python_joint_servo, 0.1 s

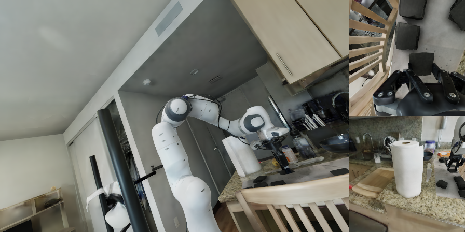R joints -5 -3 -1 -131 1 127 36, 497 -49 51, -4 2 -100, 69 72 -1, 49. Camera -203 -599 346, 41 89 22, 87 -31 -38
arm.servo_j([-0.090, -0.045, -0.017, -2.292, 0.023, 2.213, 0.623])
arm.gripper.move(0.049)

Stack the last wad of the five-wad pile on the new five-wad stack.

arm.servo_j([-0.087, -0.190, -0.001, -2.460, 0.008, 2.270, 0.720])
arm.gripper.move(0.038)
